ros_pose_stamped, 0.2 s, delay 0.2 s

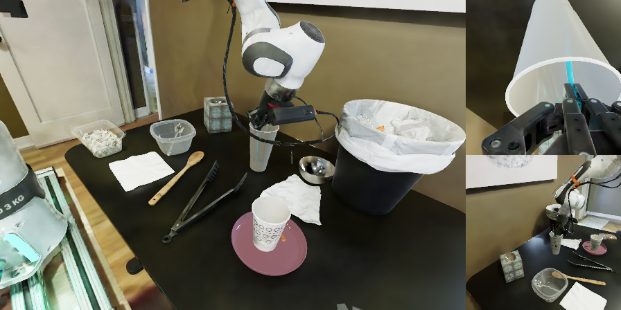R 636 6 155, 12 43 -90, -96 30 2, 7. Camera 90 -447 501, 58 60 -55, 74 -67 6
pose: {position: {x: 0.6364, y: 0.0058, z: 0.1552}, orientation: {x: -0.576, y: 0.785, z: 0.141, w: 0.177}}
gripper: {position: 0.0068}

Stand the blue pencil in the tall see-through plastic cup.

pose: {position: {x: 0.6486, y: 0.0041, z: 0.1423}, orientation: {x: -0.577, y: 0.782, z: 0.137, w: 0.189}}
gripper: {position: 0.0000}
